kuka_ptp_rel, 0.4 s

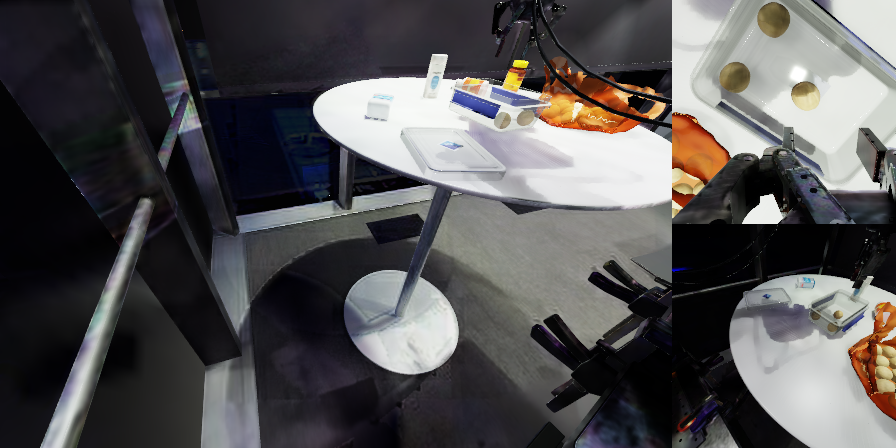R joints -10 41 -15 -67 11 106 42, 705 -247 149, 2 -2 -100, 91 42 1, 50. Camera 300 522 226, 63 -44 -64, -54 -84 4

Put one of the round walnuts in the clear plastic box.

PTP_REL {A1 -3.48, A2 -2.88, A3 0.13, A4 -1.90, A5 -0.59, A6 0.78, A7 -10.71}
